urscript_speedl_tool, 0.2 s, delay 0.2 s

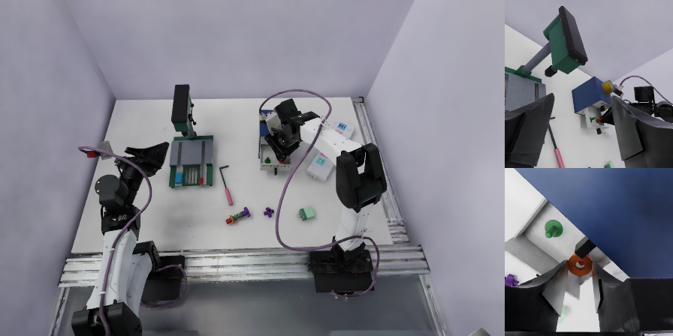R 114 852 560, -28 91 30, 72 0 70, 31. L -273 678 464, 22 -11 97, 61 -77 -22, 76. Camera 954, 1 86 51, 100 -1 0

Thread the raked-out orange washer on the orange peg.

speedl(in_tool([0.001, -0.002, 0.000, 0.00, 0.00, 0.00]), a=5) # right
rq_move(255) # right
speedl(in_tool([0.000, 0.000, 0.000, 0.00, 0.00, 0.00]), a=5) # left
rq_move(31) # left
